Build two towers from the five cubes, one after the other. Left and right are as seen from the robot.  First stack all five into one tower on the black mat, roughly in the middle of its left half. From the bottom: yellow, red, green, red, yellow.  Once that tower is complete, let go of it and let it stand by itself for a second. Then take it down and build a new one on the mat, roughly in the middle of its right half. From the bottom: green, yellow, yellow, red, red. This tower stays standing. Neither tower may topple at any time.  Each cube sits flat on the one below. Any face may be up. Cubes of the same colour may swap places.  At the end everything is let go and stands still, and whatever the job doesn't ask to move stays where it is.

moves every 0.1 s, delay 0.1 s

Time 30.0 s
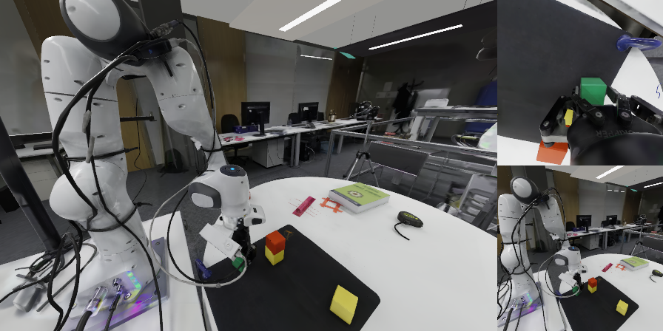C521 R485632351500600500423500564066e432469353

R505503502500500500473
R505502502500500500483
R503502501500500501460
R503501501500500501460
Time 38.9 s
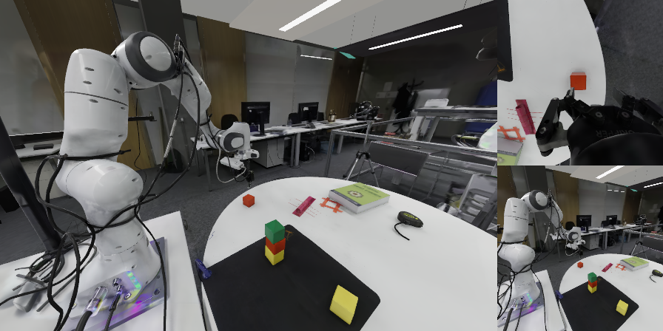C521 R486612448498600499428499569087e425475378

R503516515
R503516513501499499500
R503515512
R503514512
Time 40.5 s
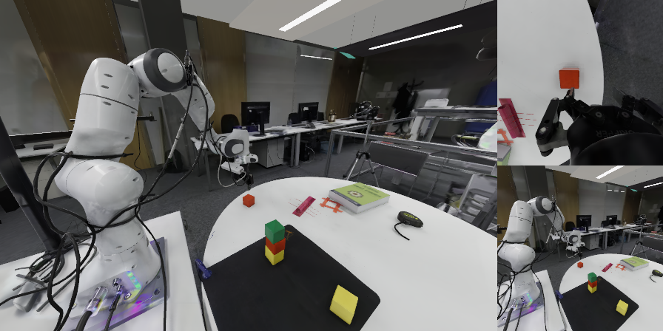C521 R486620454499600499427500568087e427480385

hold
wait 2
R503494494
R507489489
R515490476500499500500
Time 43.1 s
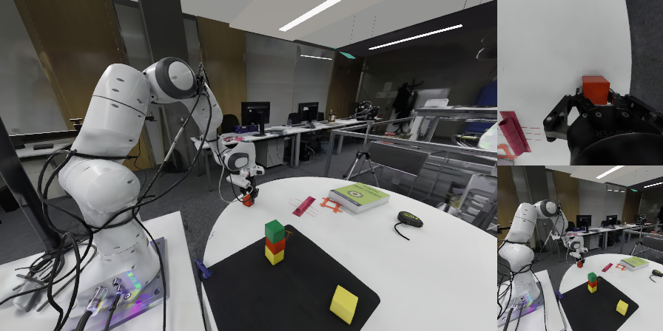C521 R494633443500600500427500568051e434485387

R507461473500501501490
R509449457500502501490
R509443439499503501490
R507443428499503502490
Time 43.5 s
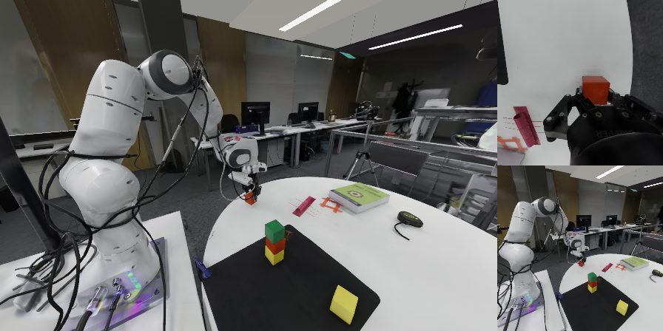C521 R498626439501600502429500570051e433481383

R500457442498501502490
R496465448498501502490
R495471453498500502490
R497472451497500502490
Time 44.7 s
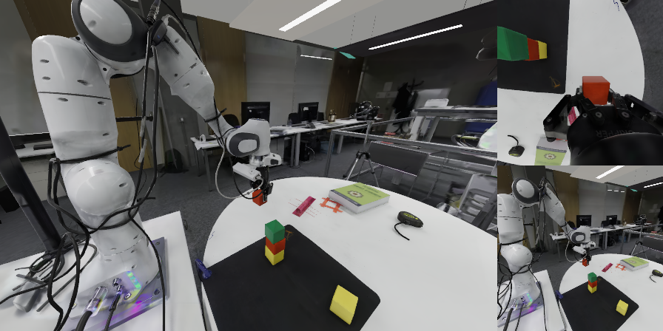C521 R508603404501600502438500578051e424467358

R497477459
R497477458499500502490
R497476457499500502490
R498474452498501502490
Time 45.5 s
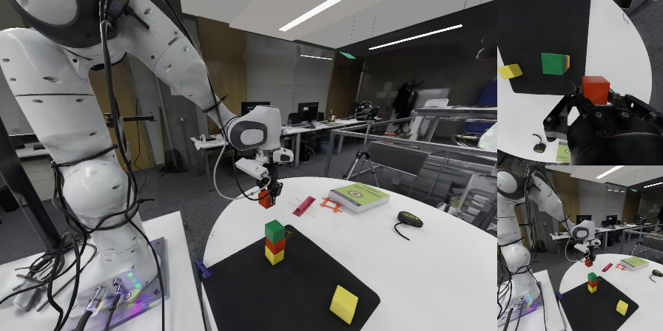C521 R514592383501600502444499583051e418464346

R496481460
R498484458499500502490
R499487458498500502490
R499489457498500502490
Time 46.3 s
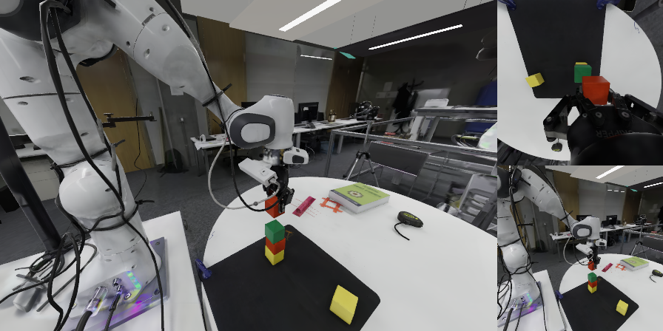C521 R518586363501600502449499586051e415463340

R494506484497498502490
R494509484497498502490
R495511485498498502490
R496511486
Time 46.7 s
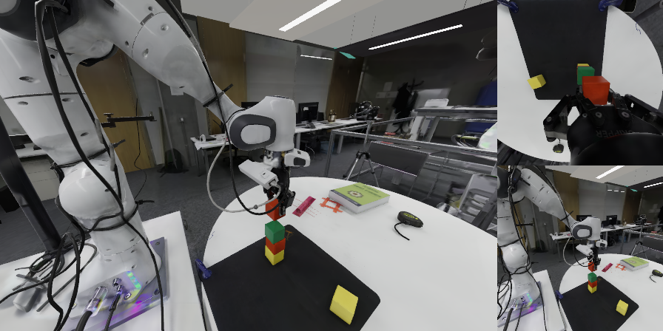C521 R518587361500600502449498586051e416463339

R498511486498499501490
R499511488
R499509490
R498507492
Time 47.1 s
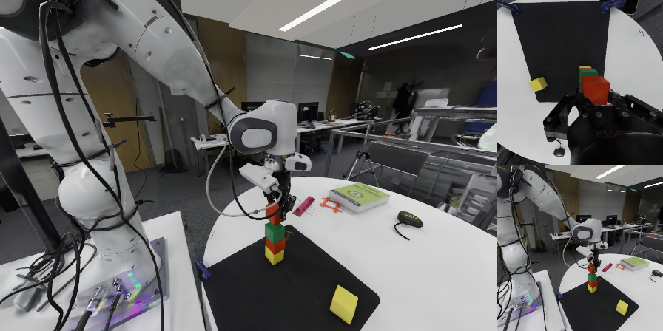C521 R518590358499600501450499586051e417463340

R498505493
R497503494
R497503494
R497502495
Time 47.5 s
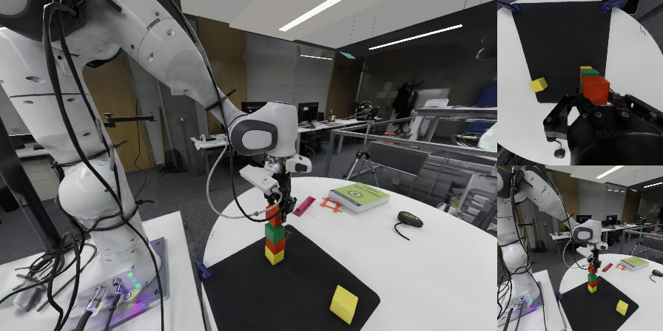C521 R518590358499600500450499586051e418463341

R497502495
R498501497
R499500498
hold
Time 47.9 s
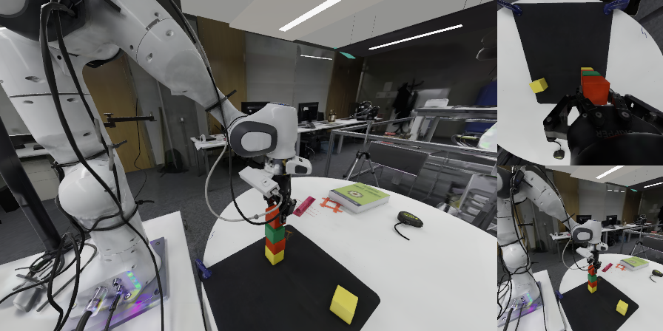C521 R517591357499600500449499586051e418463341

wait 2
R501504501
R502508501
R501511501
R501514501
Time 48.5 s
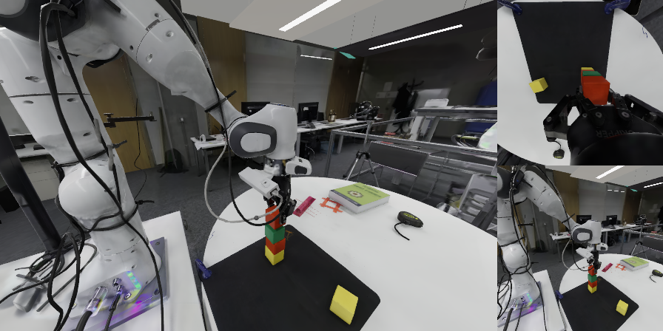C521 R517592357500600500448500586051e418464341

R502512501500501500518
R502509502500501500518
R502505503501501500536
R502503503501501500530
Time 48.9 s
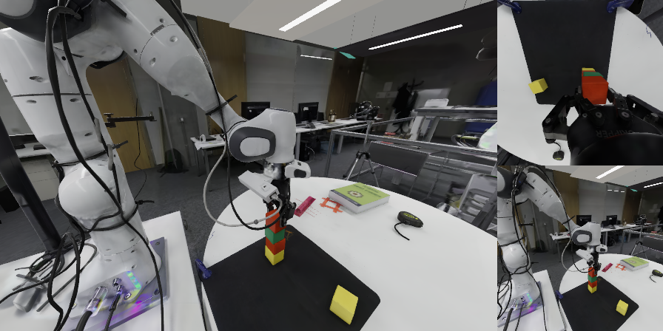C521 R517594356500600499448501586061e419464342

R501490503501501501521
R501478502501501501512
R505458498
R507440493500499502500
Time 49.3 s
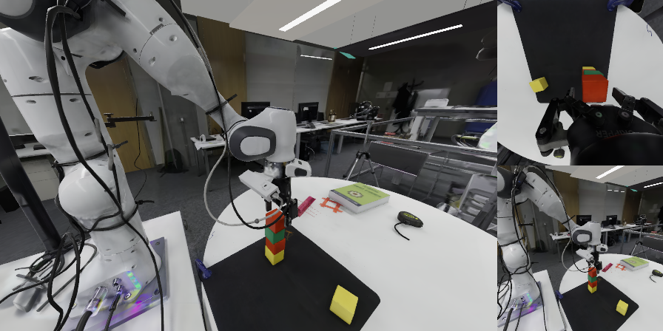C521 R518592356501600500448501586087e418464341

R515443481500497502500
R521454471499495502500
R524469466498494502500
R526490465497493503500
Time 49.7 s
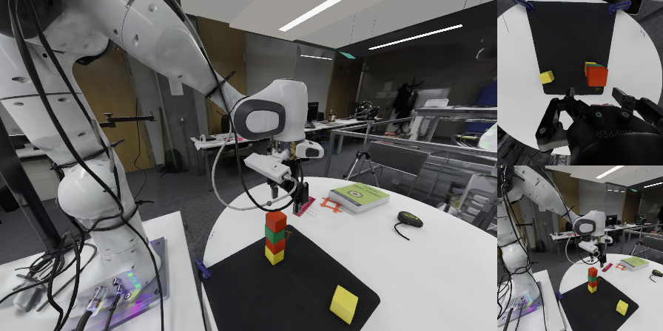C521 R524578352502600502446499584087e414463337

R528506467497493503500
R531518468498493504500
R525517478498495504500
R528521479498495503500
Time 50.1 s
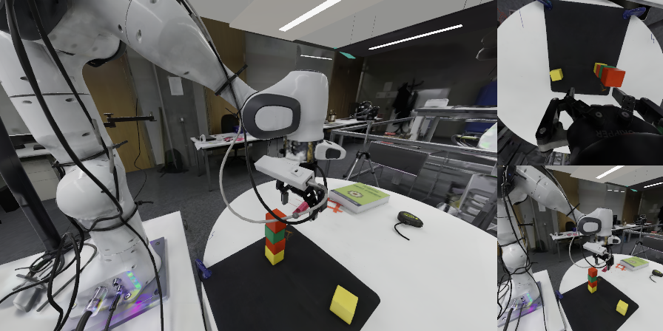C521 R530577342502600502440500580087e419464339

R531523479498495502500
R534526476498494501500
R529521480498496501500
R530524479498496501500
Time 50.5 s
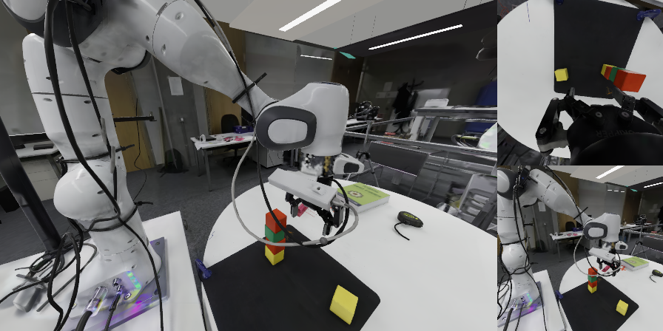C521 R536584335501600501436499576087e428467344

R531525479499495501500
R534529476499494501500
R528524482499496501500
R529528483499496501500
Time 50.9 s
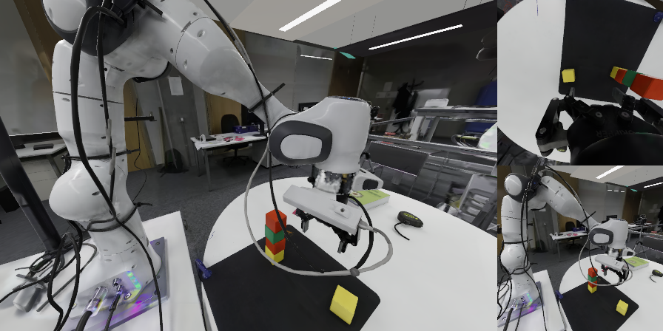C521 R543590328500600501432500573087e438471348

R530531485500495501500
R532535483500495500500
R527529487500496500500
R525533488500497501500
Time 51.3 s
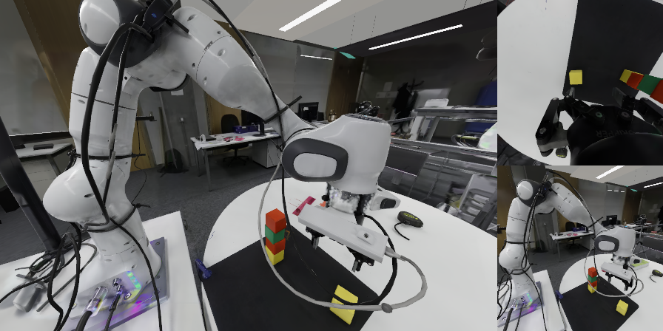C521 R548598321500600500429500570087e447476350

R524535492500497501500
R523536493501497500500
R522534493501497500500
R518525496
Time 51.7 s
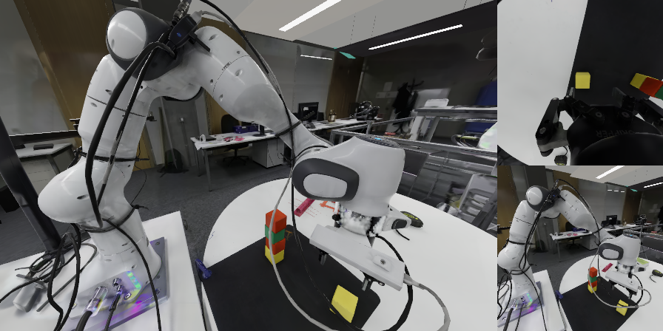C521 R552607317500600500426500568087e454482350

R515521499
R513518503
R512517504
R511516504
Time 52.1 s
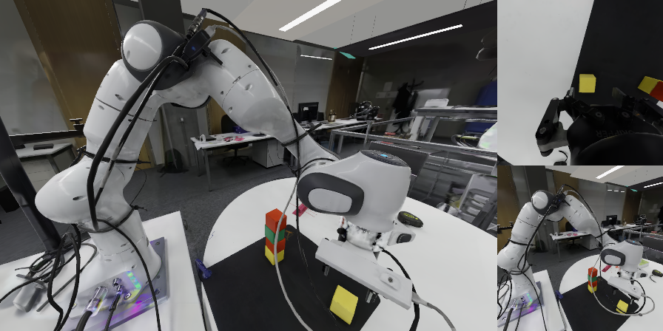C521 R554613315499600499426500567087e459487350

R510515504
R510514504
R510514504
R510514504
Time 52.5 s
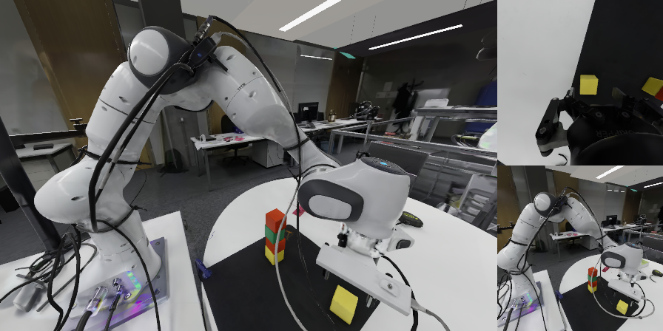C521 R555617315499600499425500567087e461489350

R509512504
R509509505
R509506505
R509504506
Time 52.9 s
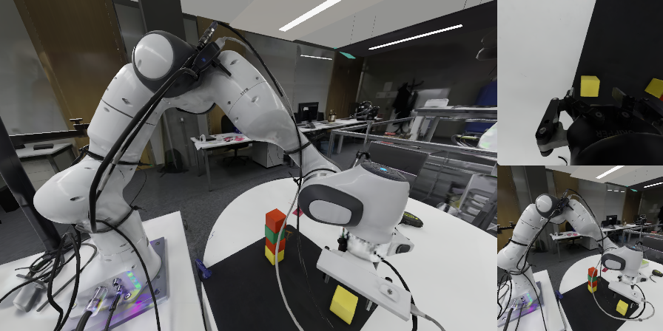C521 R555619315499600499425500567087e462490350

R508504506
R508504506
R506504504
R504503502
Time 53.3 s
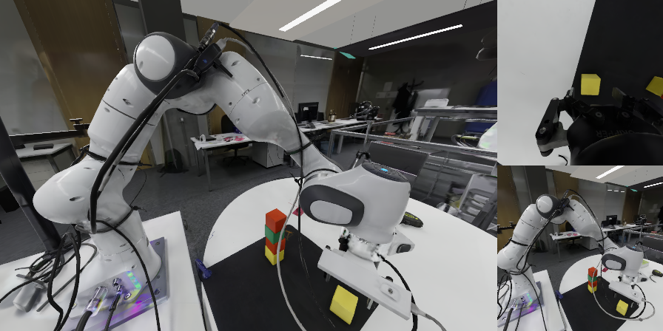C521 R557620316500600500426500567087e463491350

R502502501
hold
hold
R499498501
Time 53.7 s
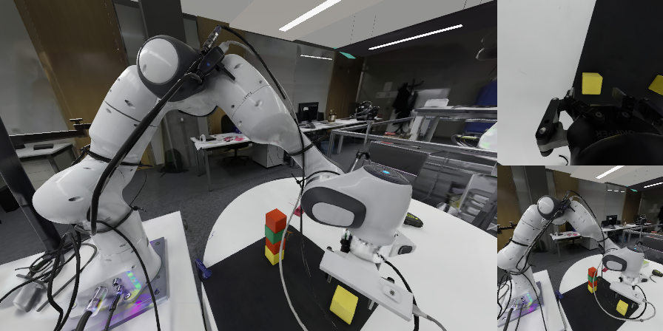C521 R558620316500600500426500567087e464492350

R498498501
R498499501
R498499501
R498499501
R498499500
R498499501
R499507501
R500515501500502500500
R500527501
R501537499
R504536497499501499492
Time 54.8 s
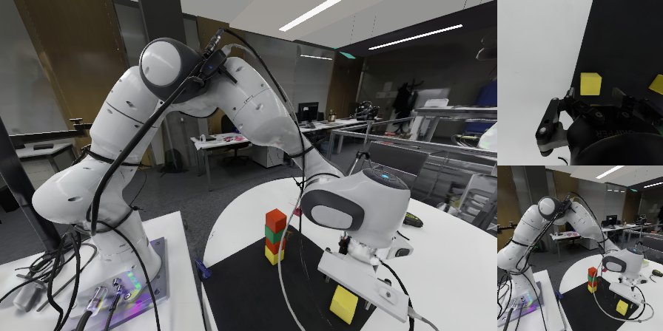C521 R557624317499600502426498568087e465493350

R506531496498500499492
R508520495498500498480
R509511496498500498487
R508505497499500497478
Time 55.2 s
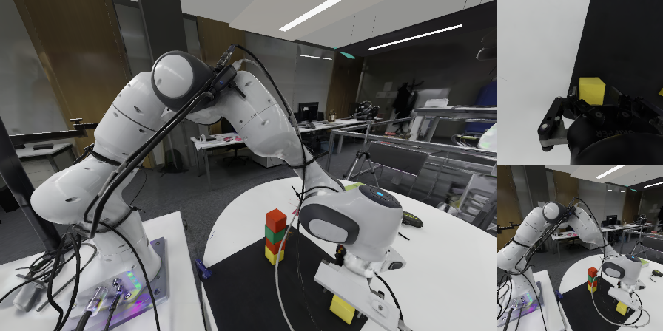C521 R556632317497600501427497568072e468497350

R508502497499500497488
R507501497499500498473
R506501497499500498482
R505501498499500498460
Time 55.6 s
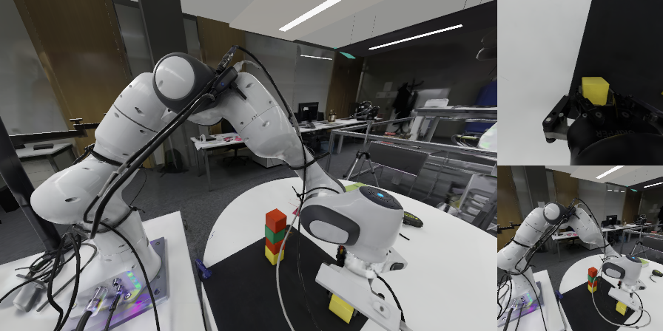C521 R557632317498600501427498568052e468498350

R503501498499500499460
R501488499499500499460
R500475500499500500460
R496453503
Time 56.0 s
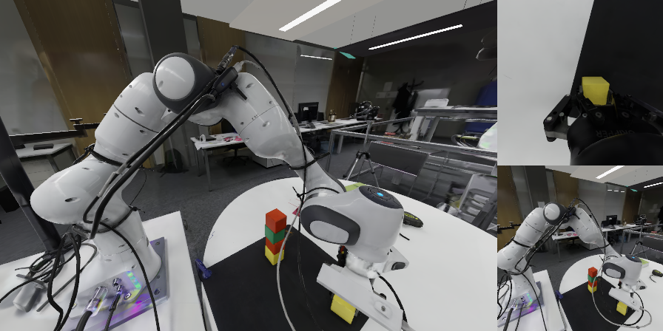C521 R558632316500600501427499568050e468497350

R491433505499501501490
R479418512500503502490
R475435513500503503490
R466435517500504504490
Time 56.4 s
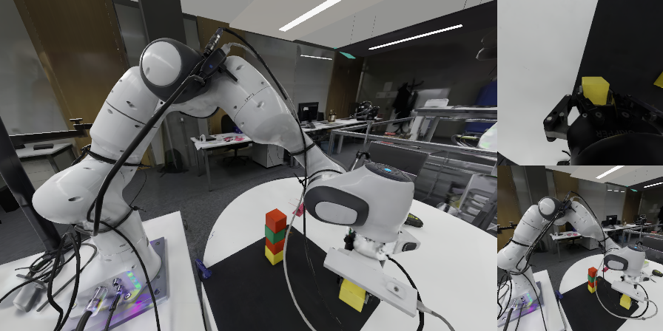C521 R561617317503600500426502568050e463491350

R456439522500506504490
R449435527499508505490
R454451523500506504490
R449452529500507504490
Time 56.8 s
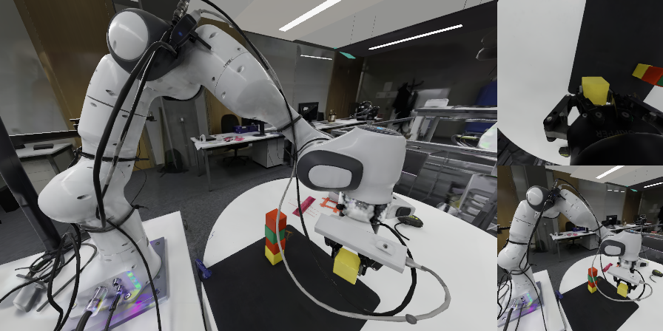C521 R557600323503600500429502570050e452481351

R443453531500509504490
R436451537500510504490
R445463530501508504490
R441463532501508504490
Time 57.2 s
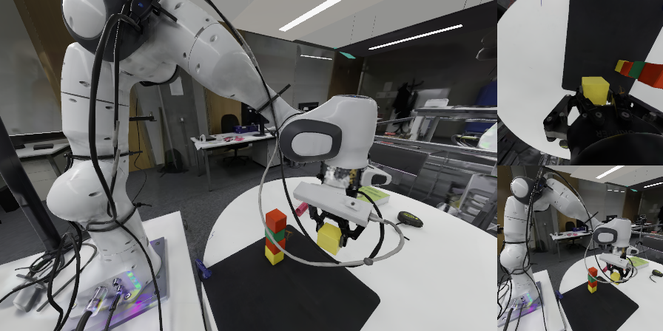C521 R548587332503600500434502575050e439472349

R437464533501510504490
R432461539500511504490
R443470530500508503490
R446478528500507502490
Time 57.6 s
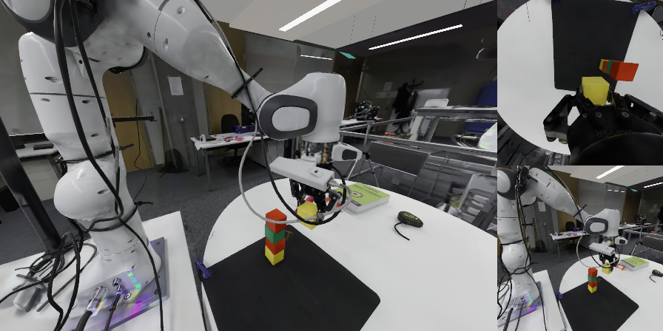C521 R536576343502600500440501580050e425465343

R449488524500507502490
R450494523499507503490
R454496521499507503490
R463497513499505503490
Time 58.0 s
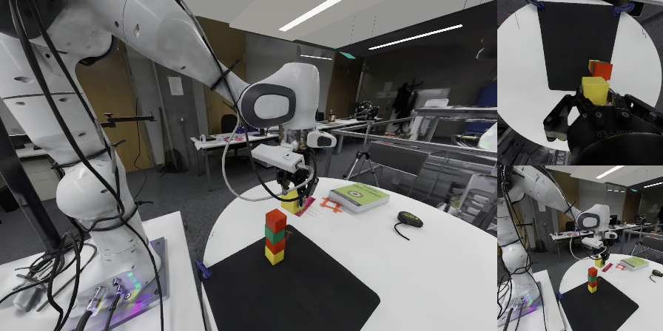C521 R527572352502600501444500583050e414463337

R470504507498504503490
R474509502498503503490
R477513501498503503490
R480514501498502502490
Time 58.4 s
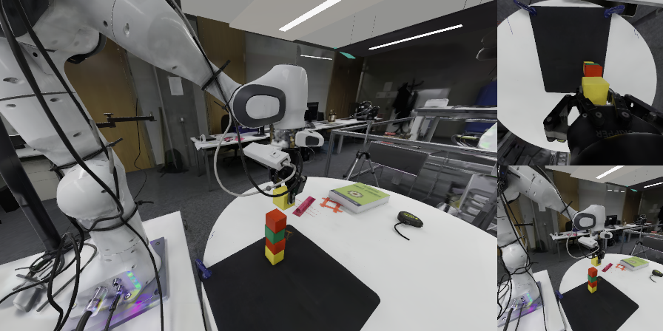C521 R522572355501600502447499585050e411463335

R483513502498502501490
R485512502498502501490
R486512502498502501490
R487512502498502500490
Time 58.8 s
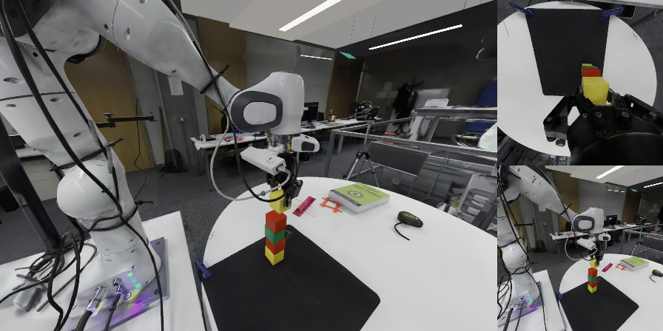C521 R520576356500600502447498585050e411463335

R488511502
R489508501
R490506501
R491504500
